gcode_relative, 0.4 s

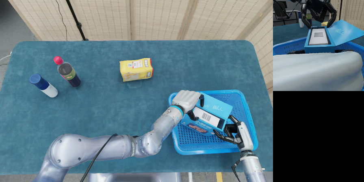R 361 -340 140, 46 88 -9, 88 -47 -4, 51, tips -14 90 121, -28 133 141, -30 78 90, -45 81 82, -56 79 62. L 405 -258 177, -33 -76 -56, 91 -41 1, 49, tips 10 88 122, 28 130 141, 27 77 85, 41 83 72, 57 79 64. Camera 229 -7 838, 36 0 -93, 2 -100 1

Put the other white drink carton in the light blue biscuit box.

T1 G91 G1 X0.5 Y-0.3 Z0.3 A0.0 B-0.1 C-0.4 S85.1
T2 G91 G1 X1.0 Y5.7 Z2.3 A0.0 B0.0 C0.0 S56.2
